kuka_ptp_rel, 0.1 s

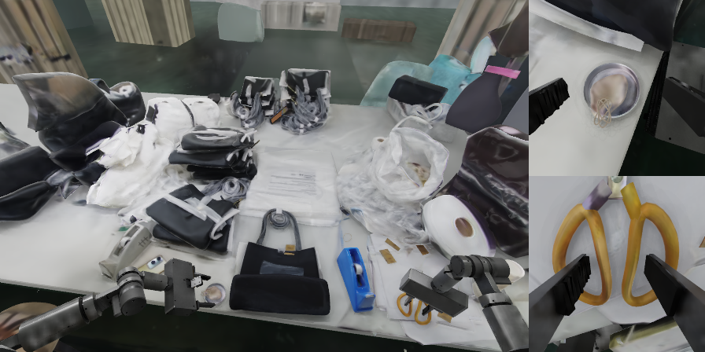R joints 91 -64 -71 -85 17 95 30, 402 -543 15, 0 0 -100, -54 -84 0, 51. L joints 79 67 -46 -87 -34 48 22, 441 196 50, 19 -61 -77, -96 -30 0, 93. Torso joints 170. Base. Camera 60 -2 966, 73 0 -68, 0 -100 0

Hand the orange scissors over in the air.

R: PTP_REL {A1 0.01, A2 0.00, A3 0.00, A4 0.07, A5 0.00, A6 -0.03, A7 -0.01}
R: GRIP(51.2)
L: PTP_REL {A1 -0.11, A2 0.37, A3 -0.05, A4 -2.21, A5 1.22, A6 2.13, A7 -1.60}
L: GRIP(93.3)
